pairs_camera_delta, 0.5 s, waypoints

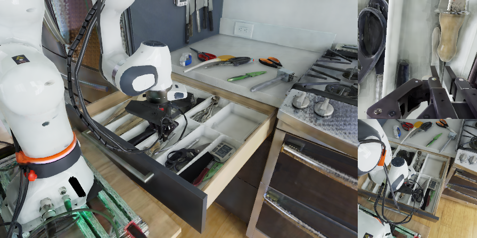R -58 66 830, 3 81 59, -82 -31 47, 15. Camera 412, -2 -82 -57

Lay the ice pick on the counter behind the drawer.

position x=+4 y=+1 z=+2 rotation rx=+8.7 ry=-6.2 rz=+11.0 grip=+1
